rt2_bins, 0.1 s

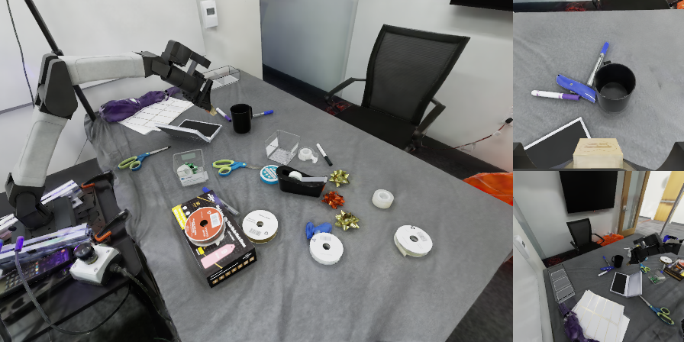R 594 100 164, 72 14 -68, 10 -99 -9, 50. Camera 273 -728 608, 40 62 -67, 81 -58 -5

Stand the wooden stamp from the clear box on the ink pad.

0 131 136 125 128 123 134 93
